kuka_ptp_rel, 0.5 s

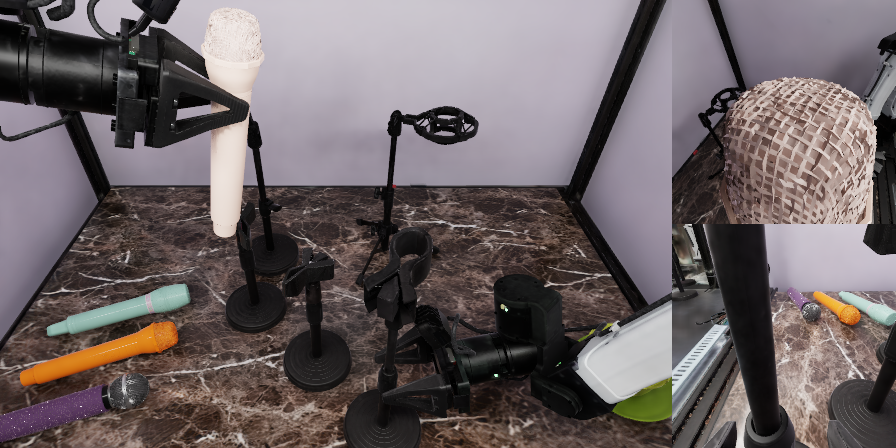R joints 46 90 20 53 -53 -12, 151 -77 126, -11 98 -17, 99 10 -4, 55. L joints -49 80 110 -51 19 13, 206 82 478, 32 -89 -33, -95 -31 -10, 34. Camera -171 -21 648, 77 2 -64, 2 -100 -1

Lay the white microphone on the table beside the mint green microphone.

R: PTP_REL {A1 -7.62, A2 -13.94, A3 -2.51, A4 -12.08, A5 -4.91, A6 0.42}
R: GRIP(55.6)
L: PTP_REL {A1 8.66, A2 -0.11, A3 -2.75, A4 -6.07, A5 4.84, A6 7.17}
L: GRIP(0.0)
